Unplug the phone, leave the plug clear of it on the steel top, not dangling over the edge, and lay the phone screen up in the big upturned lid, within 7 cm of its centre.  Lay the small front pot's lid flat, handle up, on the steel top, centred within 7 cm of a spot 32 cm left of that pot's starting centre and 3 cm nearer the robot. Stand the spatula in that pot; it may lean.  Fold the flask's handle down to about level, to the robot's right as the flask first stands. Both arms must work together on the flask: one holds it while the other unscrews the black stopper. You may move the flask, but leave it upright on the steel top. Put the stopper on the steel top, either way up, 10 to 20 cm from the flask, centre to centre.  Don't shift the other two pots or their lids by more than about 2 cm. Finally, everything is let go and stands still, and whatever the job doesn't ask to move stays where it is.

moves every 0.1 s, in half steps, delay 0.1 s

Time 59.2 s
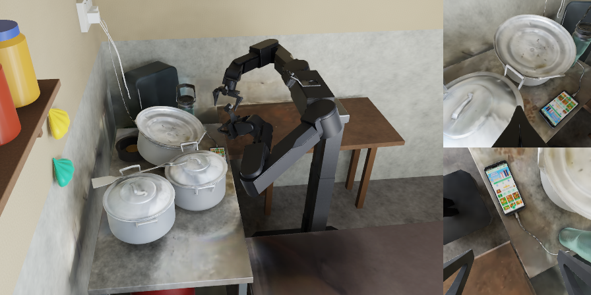C535 R506771717478594473406487531100e567713787 L501754640423546545551501586000e528741550

R498546504509490489500 L536532548504508502500e492556543
R498558498509488487500 L548552567504514496500
R498540496505494490500 L532536543502510498500
R496542500505492490500 L525530536502506500500
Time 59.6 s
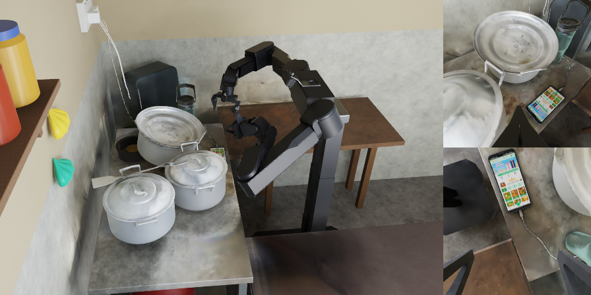C535 R506778716486596475403492524100e562716785 L508759649426544551557500582000e526749558

R494554501509488491500 L526532545502506502500
R492570497511486487500 L542550566502512498500e505570557
R498546496505492490500 L526534543502508500500e515564534
R490548497507492493500 L523544536501504494500
